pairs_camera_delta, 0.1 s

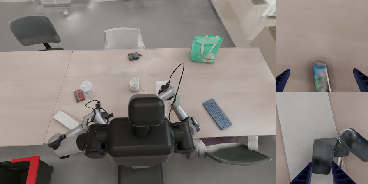R 240 43 1390, 11 3 99, 97 23 -11, 31. L -281 204 1263, -11 7 99, 97 -22 12, 102. Camera 1309, 1 -46 -89

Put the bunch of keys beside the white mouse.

R: position x=+11 y=+30 z=-15 rotation rx=+0.0 ry=+1.1 rz=+2.2 grip=-31 | L: position x=+0 y=+0 z=+0 grip=+1
